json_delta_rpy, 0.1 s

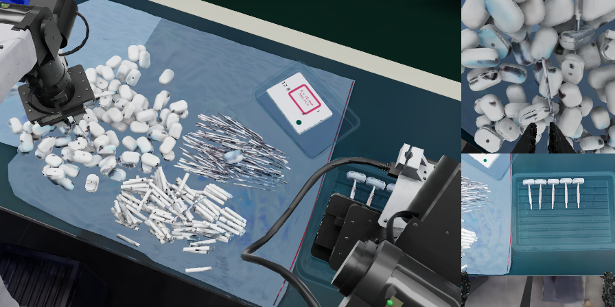R 273 -228 312, 48 -1 -88, -2 -100 1, 94. L 358 267 86, -1 0 -100, 72 -69 -1, 12. Camera 66 -131 890, 38 15 -91, 37 -93 0

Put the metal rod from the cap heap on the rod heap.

{"left": {"position": {"x": 2.8, "y": 2.5, "z": -1.3}, "rotation": {"roll": 0.0, "pitch": 0.1, "yaw": 1.1}, "grip": 0.12}}
